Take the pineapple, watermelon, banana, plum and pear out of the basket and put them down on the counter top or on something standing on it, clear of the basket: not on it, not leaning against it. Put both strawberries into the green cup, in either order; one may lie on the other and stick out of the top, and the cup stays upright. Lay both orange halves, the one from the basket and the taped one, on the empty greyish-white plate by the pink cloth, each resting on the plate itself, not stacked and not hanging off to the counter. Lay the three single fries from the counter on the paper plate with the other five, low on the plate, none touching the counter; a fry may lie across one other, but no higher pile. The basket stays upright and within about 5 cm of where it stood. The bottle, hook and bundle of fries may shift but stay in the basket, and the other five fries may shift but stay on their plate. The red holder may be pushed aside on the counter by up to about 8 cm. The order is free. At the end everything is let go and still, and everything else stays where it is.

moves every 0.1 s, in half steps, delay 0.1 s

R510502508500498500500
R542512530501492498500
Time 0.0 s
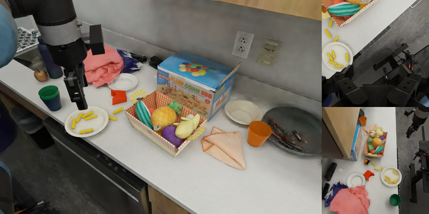C542 R450584355502600501524501403085

R587528561505482495500
R637550597506470492500
R684578632509458487500
R654568613508464490500
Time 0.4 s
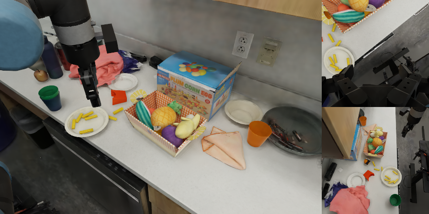C542 R461587363504600503532502405085

R675594630507458488500
R686618641508454485500
R650600614505462488500
R661624625506458486500
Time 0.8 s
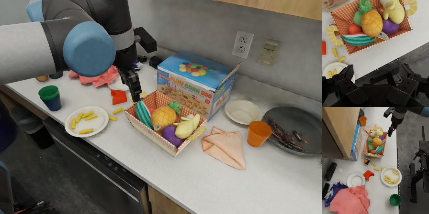C542 R483598379509599508548503412085

R657640627506458486500
R655654625506456486500
R638652615506460486500
R606626589503468489500
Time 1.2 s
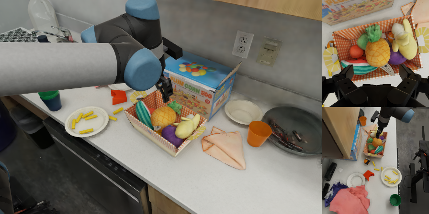C542 R501614393513598512562501422085

R568588560502478493500
R539554535501486496500
R519530517501492498500
R509516510
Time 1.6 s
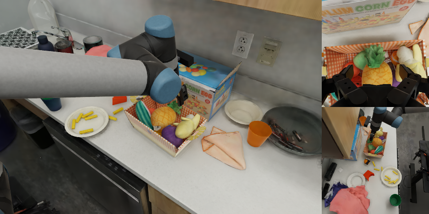C542 R510624400515598514569500428085

R504510505
R501506502
R498506501
R498504501
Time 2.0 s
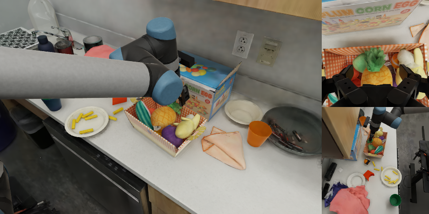C542 R510625401515598515570500429085

R498504499
hold
hold
hold
hold
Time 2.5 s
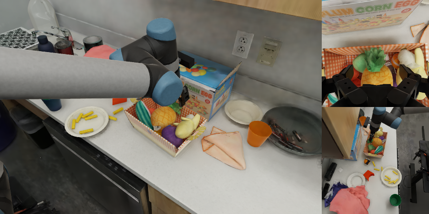C542 R510626401515598515570500429085

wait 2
R498508501500498500489
R498516499500496500489
R498526501500496500489
R498534501
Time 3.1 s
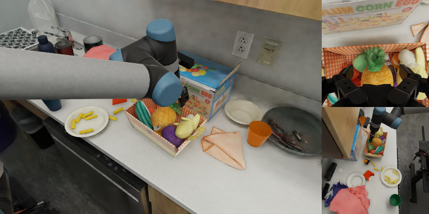C542 R510627401515598515571500429078

R501538502
R503540503
R505542505
R506542507
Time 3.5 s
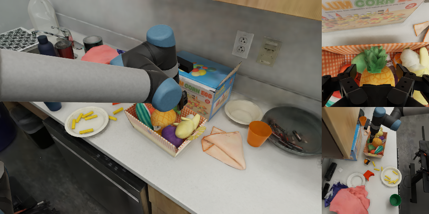C542 R510631401515598515571500430074

R506540507
R506538507
R506532507
R504528505
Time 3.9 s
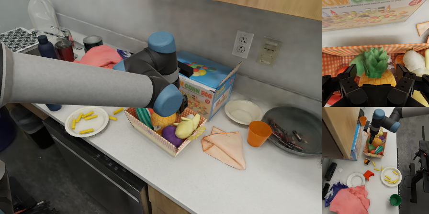C542 R511636401515598515571500430074

R504522505
R503516503
R501512502
R501508502
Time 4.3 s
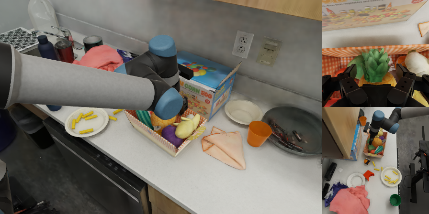C542 R511638402515598515571500430074

R501506502500498500460
R501504502500498500460
R501502502500498500460
hold
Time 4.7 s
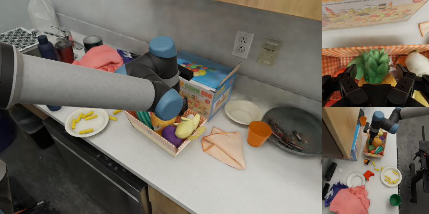C542 R511639402514598515572500430063

R501500502500500500460
R500500500500500500460
R500500500500500500465
R502498499500500500466
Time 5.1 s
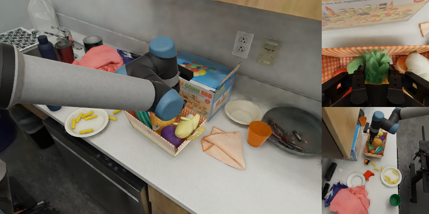C542 R511639402514598515572500430035

R502498499500500500466
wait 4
R500482500
R500464500
R500426500
R500390500
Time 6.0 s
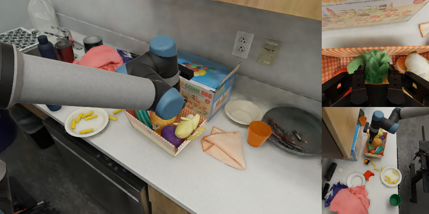C542 R511637402514598515572500430035

R503360489500504500490
R505340480500508500490
R512340455499520498490
R517348435499530498490
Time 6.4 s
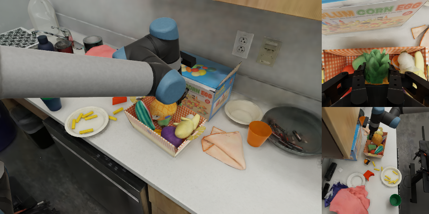C542 R512621401514598514570500429035

R519374433499532498490
R517400435499530498490
R512432453499522498490
R508456469502514499490
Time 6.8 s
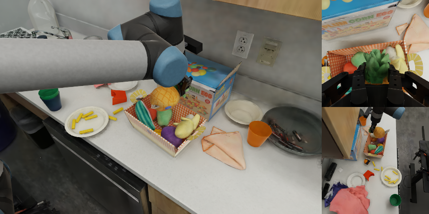C542 R514607393516598512561500421035

R505474482502508499490
R503484489
R500490494
R501492496
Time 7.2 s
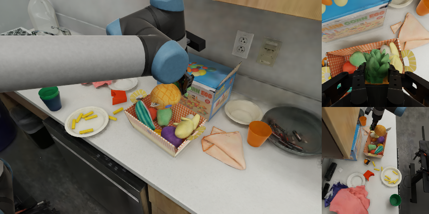C542 R514605391516598512559500419034

R499492498
R499496498
hold
hold
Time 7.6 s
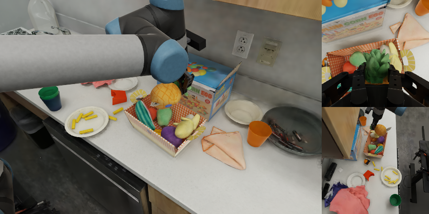C542 R514604391517598513558501419034

hold
R529508492
R608530464498506501490
R719564413498512501490
R705562416498510501490
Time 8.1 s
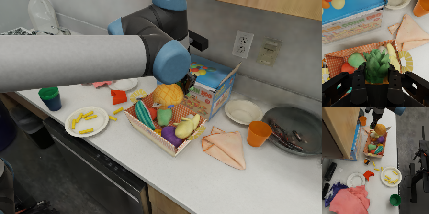C542 R521605389517598512557500418034

R793598350500516500490
R729582374500512500490
R674564400500508500490
R730600335500512500490
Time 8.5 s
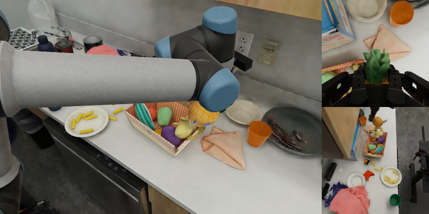C542 R551614374517598511552500415034

R679582365500510500490
R749628275500514500490
R695606313500512500490
R646584354500508500490
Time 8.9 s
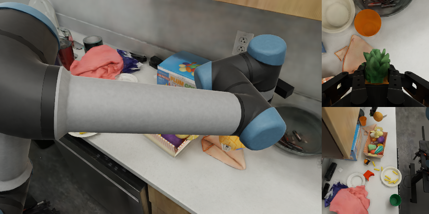C542 R575625355518598510548500412034

R665610301500512500490
R623588346500508500490
R643612298500512500490
R606590342500508500490
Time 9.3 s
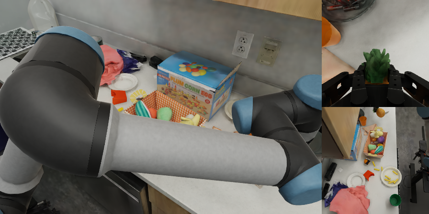C542 R592635334518598509545500411034

R590584355500508500490
R560560400
R538542435
R523526464
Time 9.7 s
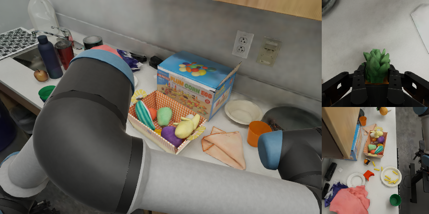C542 R602643318518598509542500409034

R512518482
R507512494
R502506501
R499502504
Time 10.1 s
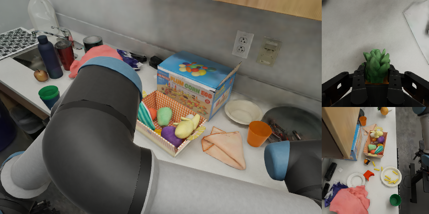C542 R604646315518598509541500409034

R498498507
R496496507
R496496507
R495496505
R497496505
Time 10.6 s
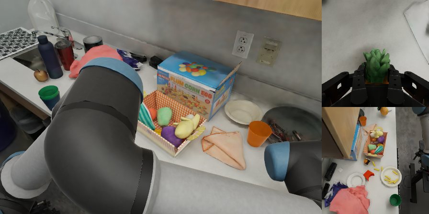C542 R604646316518598509541500409034

R497494503
R498494501
R499496498
hold
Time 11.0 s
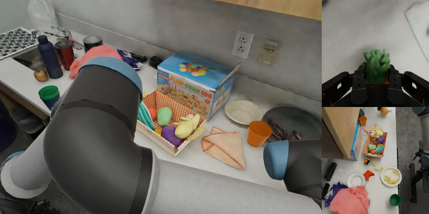C542 R604646316518598509542500409033

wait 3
R499506498
R499512498
R499516498
R499518498
R502518499
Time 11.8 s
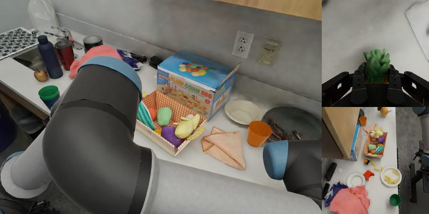C542 R604646316519598509541500409033

R502520499
R502518499500500500527
R502518499500500500527
R497500497500500500527
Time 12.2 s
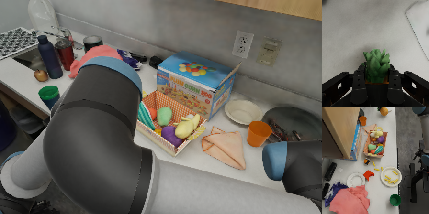C542 R604647316519598509541500409033

R495482495500500500527
R482446501496498499540
R470412504493494498534
R451394520484490494525
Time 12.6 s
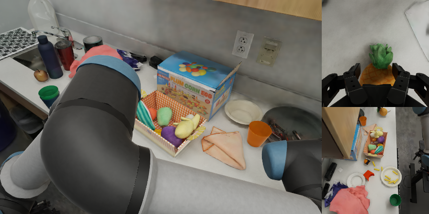C542 R603643316519598508542499409060

R439386534477484492525
R440402537475484492515
R446420538477484492500
R462446527484488494500
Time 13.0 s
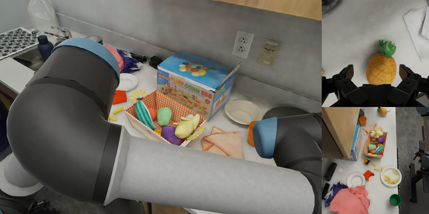C542 R596630319522598501547490412085

R476468519489492497500
R487482512493496498500
R493492506
R497496505
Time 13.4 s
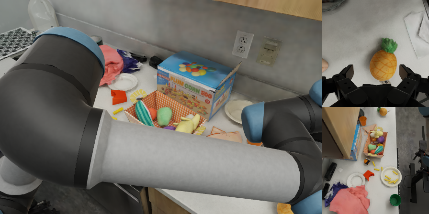C542 R593626321523597497549485414085

hold
hold
hold
R485498527
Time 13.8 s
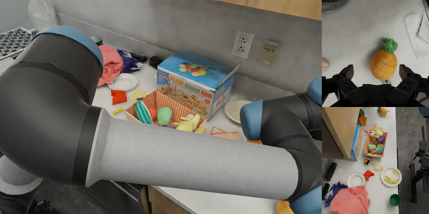C542 R593626322523597496550485414085

R434490593498498501500
R357482679494496502500
R365484666494496502500
R290478722490494501500
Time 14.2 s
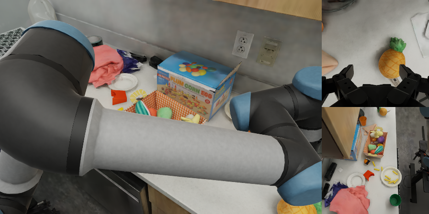C542 R584625335523597495550484415085

R331484669492496500500
R258482706489494499500
R308486653491494498500
R243486673491492496500
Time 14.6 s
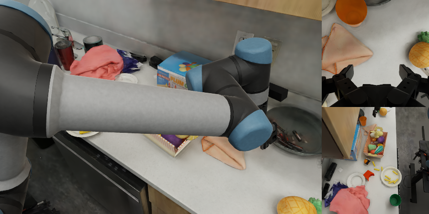C542 R560623358523597492552481417085

R298490626493494496500
R255492628492494494500
R313496589492496494500
R299498583492494494500
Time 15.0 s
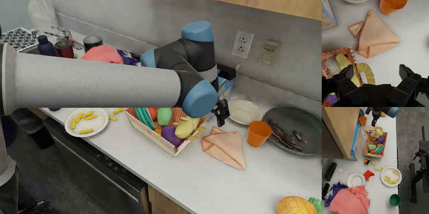C542 R533621374525596489554477419085

R328500562494496493500
R372500542496496495500
R418500525
R456500512
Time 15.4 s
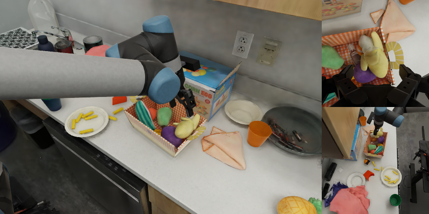C542 R514621381528595487555473421085

R479500506
R492502502
hold
hold
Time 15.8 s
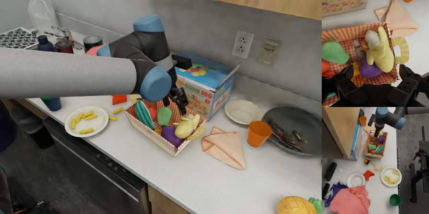C542 R511621382528595487555473421085

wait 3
R506508500487502499500
R511516503474502497500
R515526502461502494500
R517532502452502492500
R516536500461502494500
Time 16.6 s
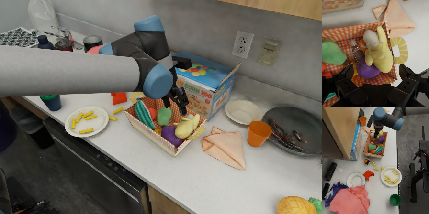C542 R513623382530593477554464424085

R518538497472502495500
R515540494482500497500
R516540491491500498500
R516540489
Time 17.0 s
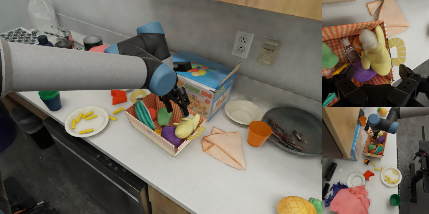C542 R515627382532589467552454428085

R513542488
R515542486
R514544484
R514542484
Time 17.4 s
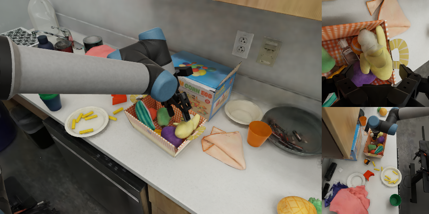C542 R516631380532588466552454429085

R512540484
R511534487
R509530489
R508524492
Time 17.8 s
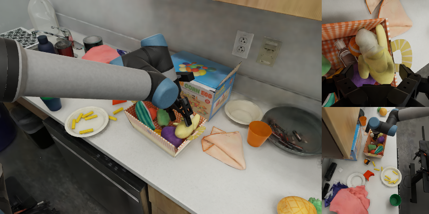C542 R518635379532588466552454429085

R506520492
R505516495
R503512495
R501510498499500502460
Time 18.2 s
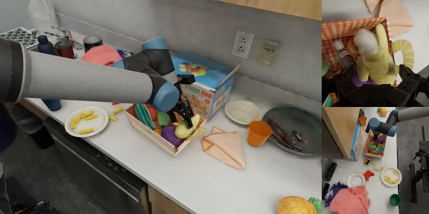C542 R518637378532588466552454429085

R501508498499500502460
R501508498499500502460
R501506498
R499504498498500501460
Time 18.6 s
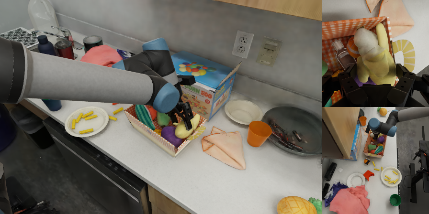C542 R518638378532588466553454429064

R500502500500500500460
R500500500500500500460
R500500500500500500460
R500498500500500500460
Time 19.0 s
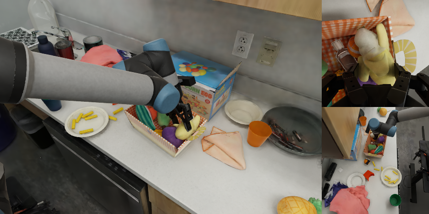C542 R518638378532588466553454429063

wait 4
R500480500
R500460500
R500420500
R502384499
R511370489510500493490
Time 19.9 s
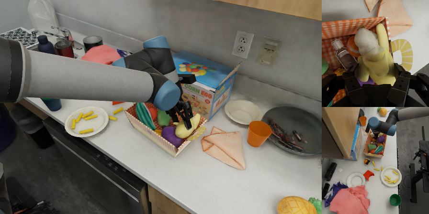C542 R518633378531588465553454429062

R519366478519500486490
R531374462526498480490
R542380449529494477490
R552378434522484481490
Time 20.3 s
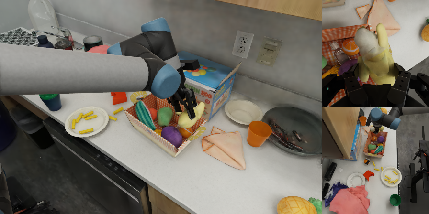C542 R521618375536589472551456426062

R561372421514476484490
R567366411507468488490
R571360406501464489490
R554392427500470492490
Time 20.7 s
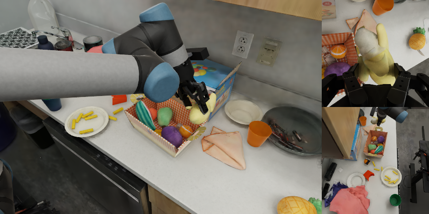C542 R529603365543588481556457429062

R555392429500470492490
R555392429498470494490
R549400437498474494490
R544410442498476494490
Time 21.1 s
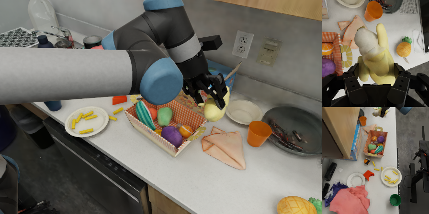C542 R535591357547587486564456437062

R531434460499484496490
R518456474501490496490
R509472487501494498490
R502484493
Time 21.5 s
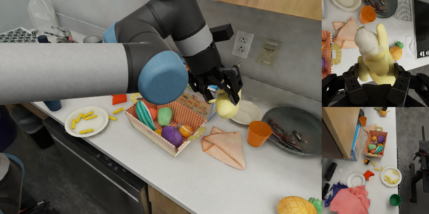C542 R539584352549587489567455441062

R501488498
R499490498
R500492500
R500494500
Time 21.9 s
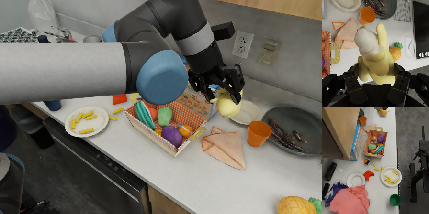C542 R539583352549586490567455442062

hold
hold
hold
R513506501
